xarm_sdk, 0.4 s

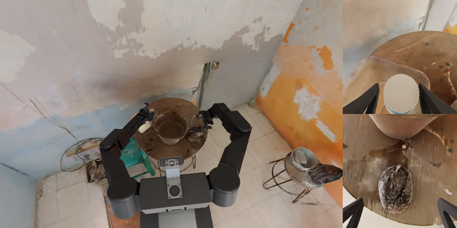R 538 -250 124, 3 52 -85, 99 10 9, 99. L 675 111 148, 73 -46 -50, -52 -86 3, 52. Camera -164 7 1325, 56 -3 -83, -10 -99 -3
right.set_servo_cartesian([538.1, -250.2, 124.1, 173.8, -30.9, 99.1])
right.set_gripper_position(837)
left.set_servo_cartesian([674.9, 110.7, 148.2, 177.0, -59.9, -28.5])
left.set_gripper_position(445)

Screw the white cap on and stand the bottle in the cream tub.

right.set_gripper_position(847)
left.set_servo_cartesian([681.0, 118.1, 155.9, 178.7, -60.6, -29.1])
left.set_gripper_position(458)
